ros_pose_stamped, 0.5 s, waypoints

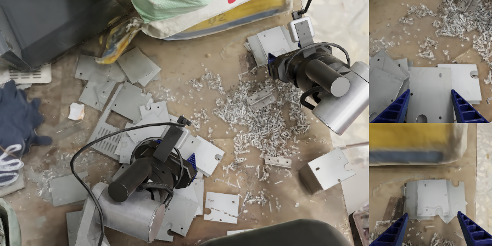R 522 -282 64, 71 8 -70, 12 -99 0, 70. L 361 -6 51, 47 -47 -75, -71 -71 0, 58. Camera 144 36 1097, 25 -6 -97, -23 -97 0
right_pose: {position: {x: 0.5222, y: -0.2824, z: 0.0644}, orientation: {x: -0.921, y: -0.055, z: -0.384, w: 0.022}}
right_gripper: {position: 0.0697}
left_pose: {position: {x: 0.3613, y: -0.0058, z: 0.0507}, orientation: {x: 0.863, y: -0.358, z: 0.329, w: 0.137}}
left_gripper: {position: 0.0578}

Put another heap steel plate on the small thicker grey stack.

right_pose: {position: {x: 0.5222, y: -0.2826, z: 0.0645}, orientation: {x: -0.921, y: -0.055, z: -0.384, w: 0.021}}
right_gripper: {position: 0.0692}
left_pose: {position: {x: 0.2809, y: 0.1433, z: 0.0364}, orientation: {x: 0.921, y: -0.126, z: 0.358, w: 0.093}}
left_gripper: {position: 0.0472}
